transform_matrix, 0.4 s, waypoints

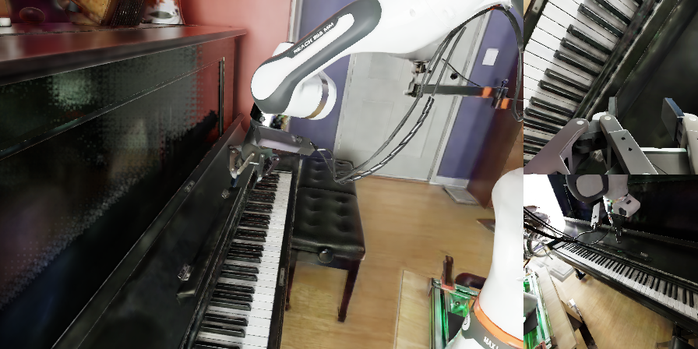R 574 -104 227, 25 13 -96, 62 74 26, 47. Camera 238 555 611, 36 -83 -43, -90 -43 8
matrix: -0.740 0.625 0.248 0.574 0.665 0.736 0.130 -0.104 -0.102 0.261 -0.960 0.227; gripper: 0.047

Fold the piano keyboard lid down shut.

matrix: -0.309 0.869 0.387 0.684 0.951 0.284 0.122 -0.127 -0.004 0.405 -0.914 0.254
